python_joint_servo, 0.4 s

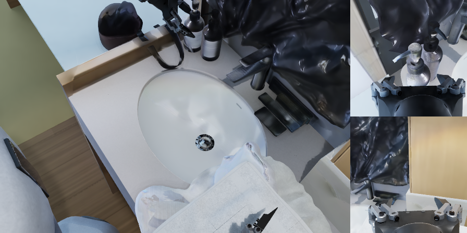R joints -123 33 108 138 90 -37 -3, 421 -330 279, 92 26 -30, 27 -96 -1, 90. L joints 121 35 -68 -82 -97 20 17, 669 280 87, 58 -41 -71, -58 -82 -1, 90. Camera 187 -329 821, 30 43 -85, 83 -56 0
right.servo_j([-2.147, 0.583, 1.891, 2.405, 1.571, -0.639, -0.054])
right.gripper.move(0.090)
left.servo_j([2.120, 0.614, -1.194, -1.440, -1.686, 0.342, 0.292])
left.gripper.move(0.090)

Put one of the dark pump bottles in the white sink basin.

left.servo_j([2.155, 0.642, -1.203, -1.414, -1.699, 0.323, 0.286])
left.gripper.move(0.049)
